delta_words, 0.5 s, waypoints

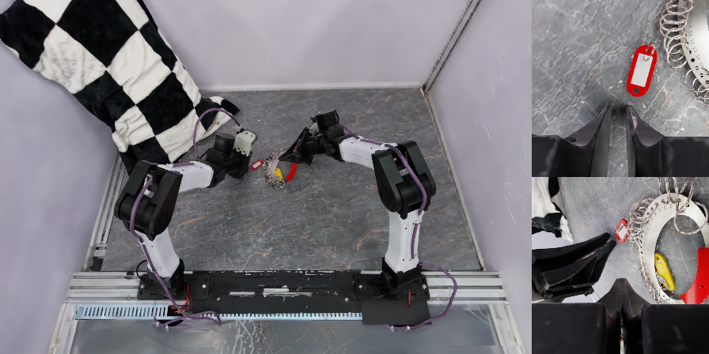R 29 889 564, -75 59 31, 53 81 -25, 0. L -102 937 555, 42 69 59, 82 -1 -57, 13. Camera 956, -3 88 48, 100 3 0

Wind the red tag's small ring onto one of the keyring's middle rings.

R left 1 tipaway 0 L right 30 up 22 away 16 tipaway 13 cw 20 tipright 14 open 1
